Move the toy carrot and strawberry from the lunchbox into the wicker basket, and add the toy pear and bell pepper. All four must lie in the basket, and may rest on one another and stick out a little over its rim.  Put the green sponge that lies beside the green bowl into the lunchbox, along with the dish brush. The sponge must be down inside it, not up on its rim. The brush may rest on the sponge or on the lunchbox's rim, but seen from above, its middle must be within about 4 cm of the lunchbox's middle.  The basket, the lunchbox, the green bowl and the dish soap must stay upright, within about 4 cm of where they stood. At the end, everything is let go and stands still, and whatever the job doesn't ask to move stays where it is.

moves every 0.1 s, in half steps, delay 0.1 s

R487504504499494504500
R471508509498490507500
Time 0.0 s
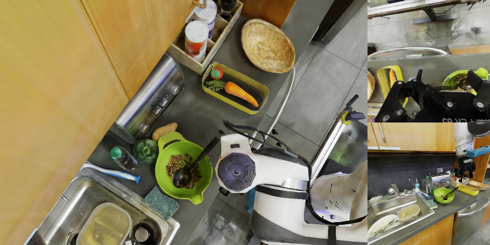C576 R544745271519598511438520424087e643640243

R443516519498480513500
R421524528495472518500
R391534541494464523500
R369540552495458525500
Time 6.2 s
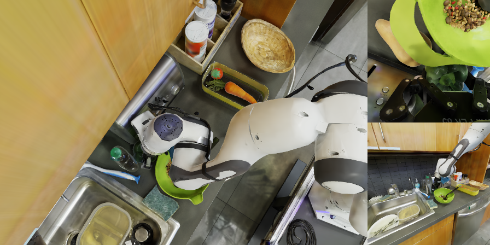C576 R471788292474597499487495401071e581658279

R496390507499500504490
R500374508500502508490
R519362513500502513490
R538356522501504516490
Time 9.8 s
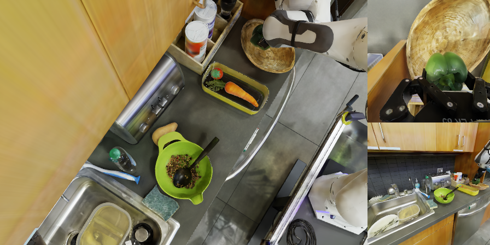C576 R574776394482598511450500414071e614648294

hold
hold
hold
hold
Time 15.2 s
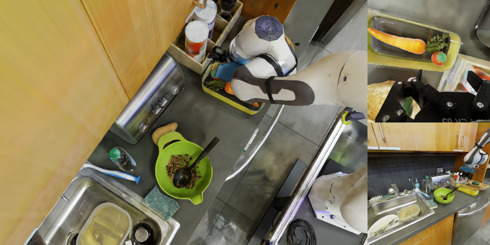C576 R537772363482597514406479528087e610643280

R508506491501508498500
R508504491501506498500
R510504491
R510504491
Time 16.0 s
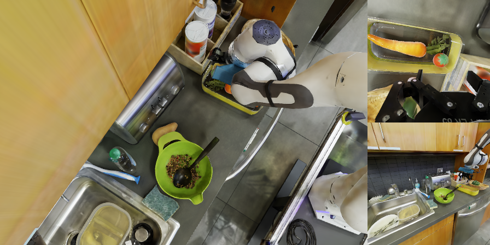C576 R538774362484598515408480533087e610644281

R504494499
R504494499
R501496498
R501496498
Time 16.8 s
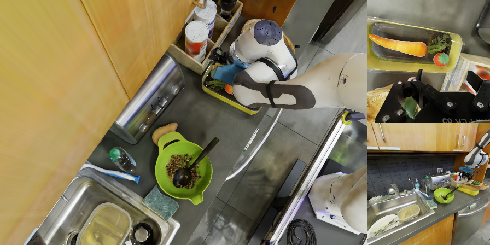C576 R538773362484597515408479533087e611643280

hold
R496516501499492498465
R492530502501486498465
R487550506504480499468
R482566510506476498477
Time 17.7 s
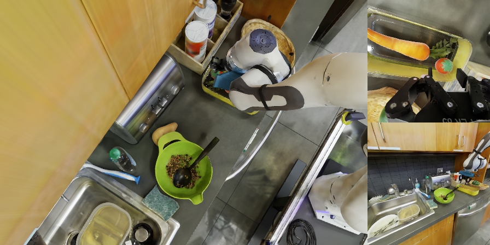C576 R537784361484597516404481520052e605647285

R478556523
R476548524
R478544523
R477542521
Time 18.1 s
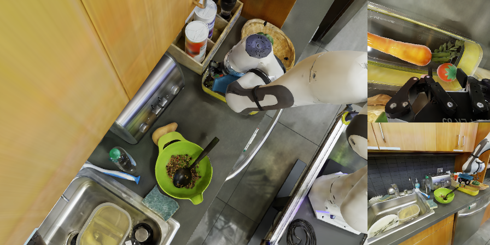C576 R536791362484597516404481519052e601650289

R481534520
R484526517
R486518515
R488514514
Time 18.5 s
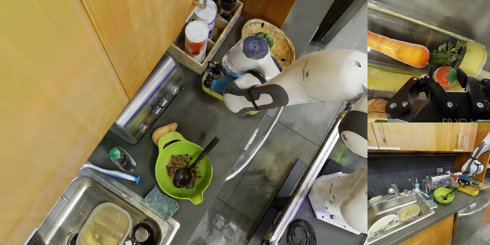C576 R535793363484597516404481519052e599651291

R488512514
R488512514
R489512514
R492510509
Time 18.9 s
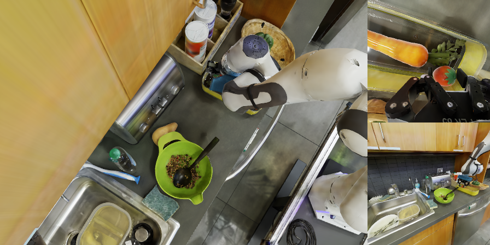C576 R534794364483597515404480519052e599652293

R495506504
hold
hold
R501496498
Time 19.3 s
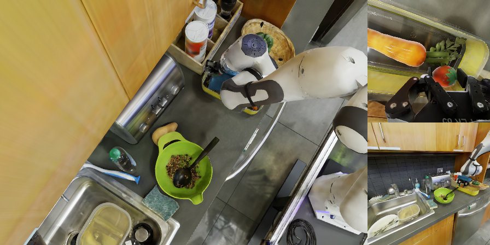C576 R533795365482597515404480519052e598653294

R501496498
R502496499
R502496499
R502496499
R502496499
R501496498
R501496498
R501496498502500499460
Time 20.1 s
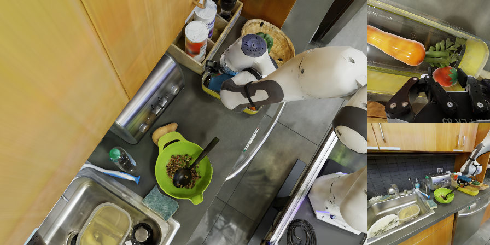C576 R533795365482597515404479519052e598653294

R501496498502500499460
R503496497500500500460
R505498496499500498460
R505500496499500498460
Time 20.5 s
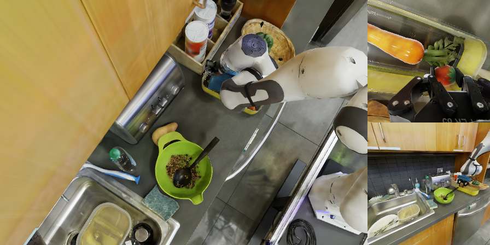C576 R533795365482597516404479519042e598653294

R505500494499500498460
R508484491
R509468489
R512446484
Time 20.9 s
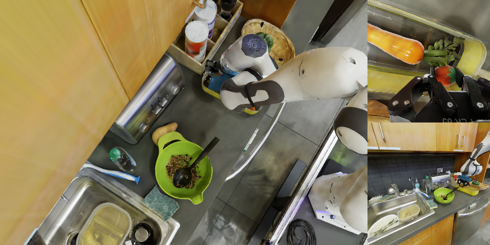C576 R533794365482597516404479518042e598653293

R513428480
R518418476497490497490
R522412475496480495490
R533412478498462492490
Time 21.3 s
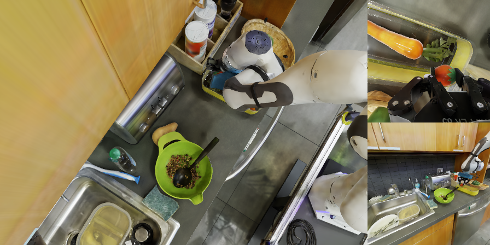C576 R534785363481597515404479516042e603648288

R544412485497446490490
R589422505498438486490
R628432522497436482490
R657456543497438482490
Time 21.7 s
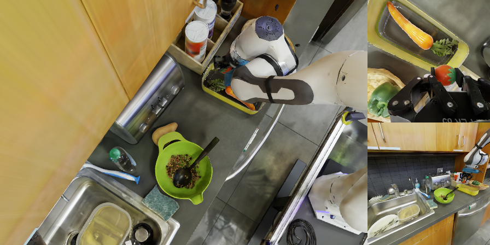C576 R541773362483598510402484491042e611643281

R673476557497440482490
R670500566499440482490
R663516572498440480490
R635530568499444482490
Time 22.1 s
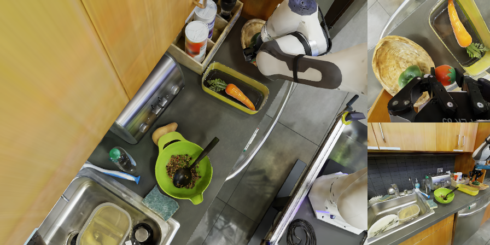C576 R566768370489599505408492463042e619641278

R610538567499450482490
R572540560498460486490
R548538555498468486490
R523528543497480490490
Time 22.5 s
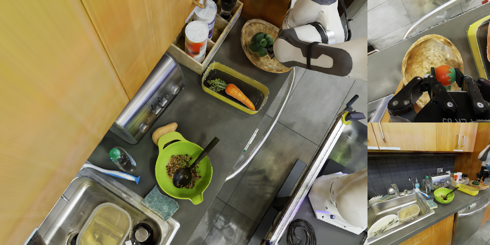C576 R584773377495600503419498441042e620642282

R510518534498488492490
R504508528498492494490
R503504524499494496490
R504502522
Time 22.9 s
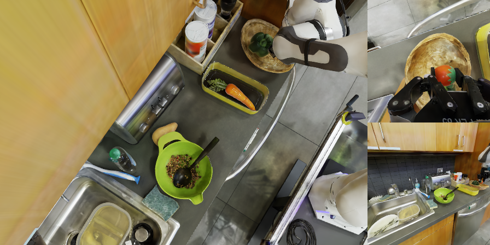C576 R585775379497600503422499438042e618643285

R504502522
R506504519
R504504513
R500504508
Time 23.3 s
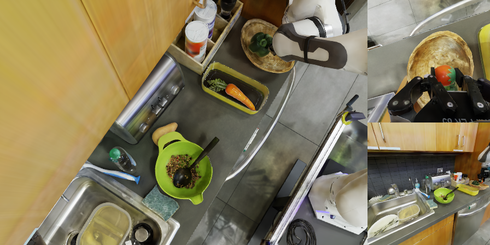C576 R585775381498600503422500437042e618644286

R498504501
R497500497
R497498497
R499496496
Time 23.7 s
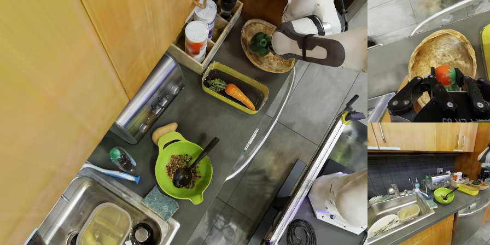C576 R585776382498600502423500436042e617644288

R501496498
R501498498
R501498498
R501498498
R499498496
R499498496
R499514496
R499530496
R499552496
R498574499501502502490
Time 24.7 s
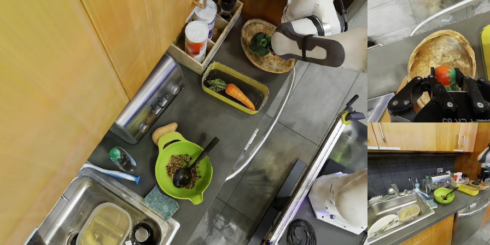C576 R585777381499600501423500436042e617645289

R497584503
R495588506
R496576507
R494566508
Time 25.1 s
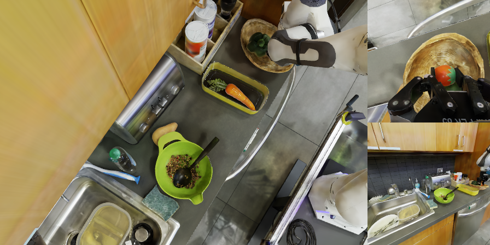C576 R586786381499600501423500437042e615647293

R494544508
R494528508
R494514508
R495510510
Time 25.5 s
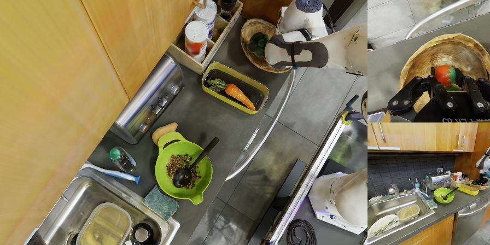C576 R586792380499600501423500437042e613649296

R495508510
R494508508
R496508507
R497508505
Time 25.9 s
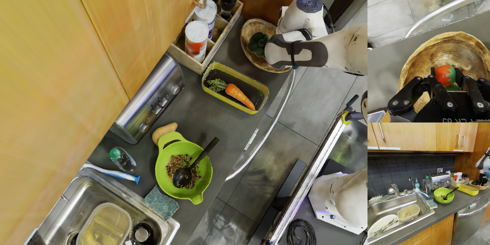C576 R585792381498600502422500437042e613650297

R499506502
R498504501
hold
hold
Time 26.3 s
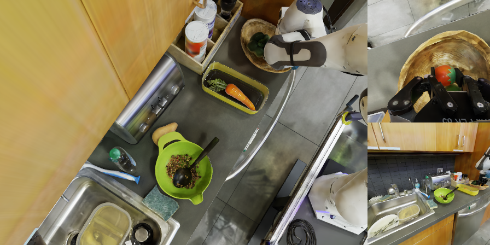C576 R585793381498600502422499437042e612650297

hold
hold
R501498502500500500515
R501498502500500500515
R500498500500500500515
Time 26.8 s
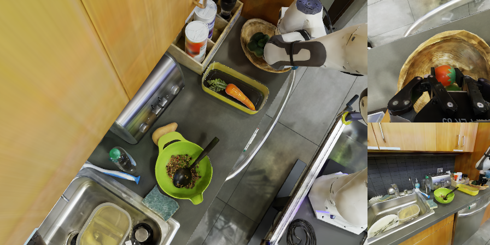C576 R585793382497600502422499437045e612650297

R502498499500500500508
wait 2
R502498499
hold
R501482498
R501468498
R501436496
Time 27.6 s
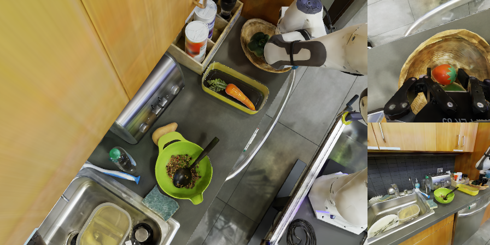C576 R585792382497600503422500437056e613649296

R499408490
R490390466489492499500
R479384444485486498500
R456402402479478498500
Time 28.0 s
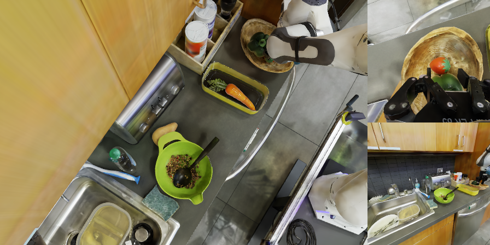C576 R583782381496600501423497436056e615647291

R434424371476474497500
R422456350478474496500
R419480341480476497500
R431500352483482499500
